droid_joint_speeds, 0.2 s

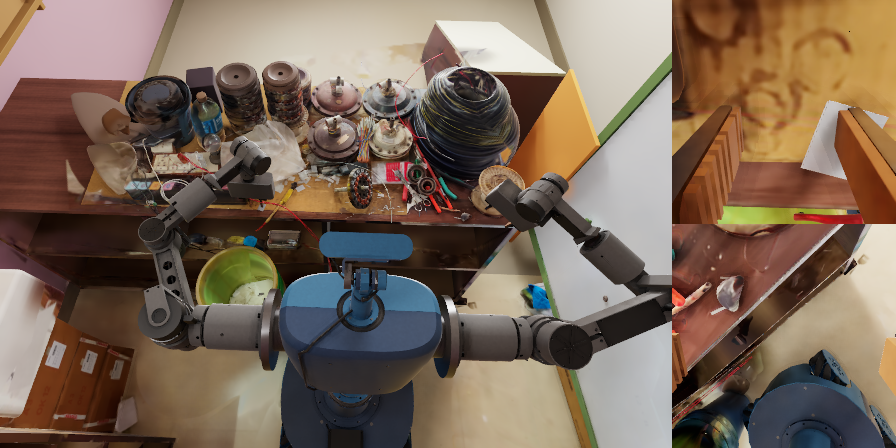R joints 32 23 -114 -86 -92 -90, 385 -409 143, 28 2 -96, -65 -74 -20, 68. L joints -14 65 -66 -90 93 -40, 474 331 17, 0 3 -100, -2 -100 -3, 31. Camera -191 41 1131, 47 2 -88, 4 -100 0

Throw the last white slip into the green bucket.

[0.00, 0.00, 0.00, 0.00, 0.00, 0.00, 0.00, -0.08, -0.08, -0.15, -0.08, 0.02, 0.00, 0.56]
